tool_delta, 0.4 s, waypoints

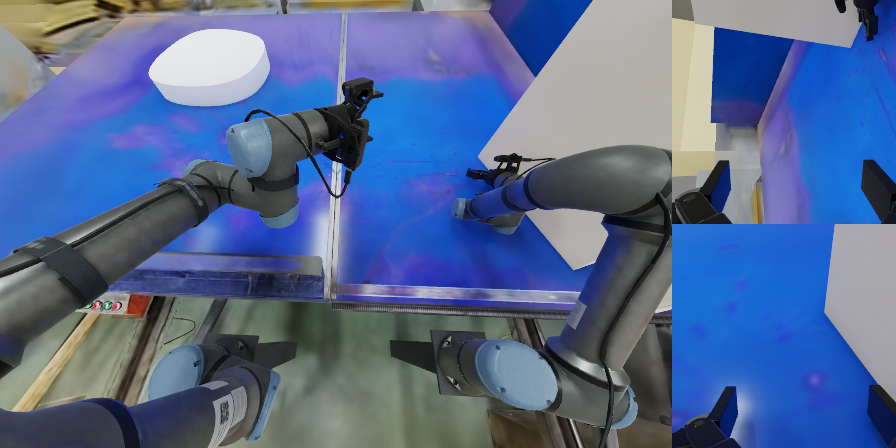R 608 732 645, 3 57 82, 100 3 -6, 87. L 79 311 437, 71 29 64, -13 95 -29, 87. Camera 749, -2 88 47, 100 3 0

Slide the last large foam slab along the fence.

R502508501500500500501 L500500500500500500501
